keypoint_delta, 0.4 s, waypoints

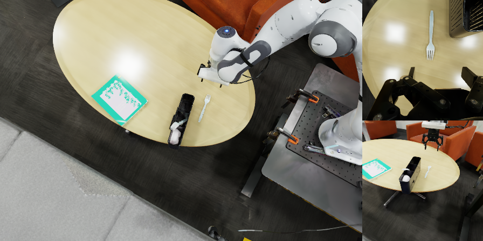R 146 1350 564, -7 97 -21, -95 0 32, 88. Camera 1487, 0 96 27, 100 0 0

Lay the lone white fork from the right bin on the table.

done
